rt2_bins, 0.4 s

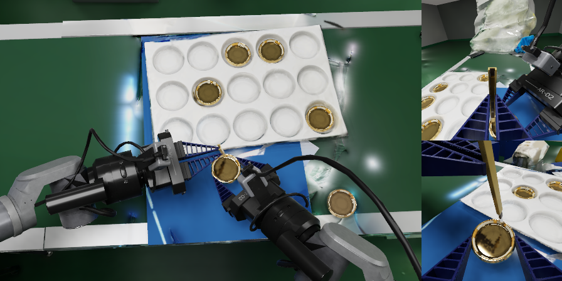R 353 -60 65, 68 60 -43, 66 -75 0, 65. L 367 -34 161, 28 -96 -7, -96 -27 -9, 10. Camera 163 -17 879, 30 -1 -95, 0 -100 1

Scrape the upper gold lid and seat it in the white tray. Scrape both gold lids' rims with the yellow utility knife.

0 128 128 128 128 128 128 196 127 115 127 113 129 128 255
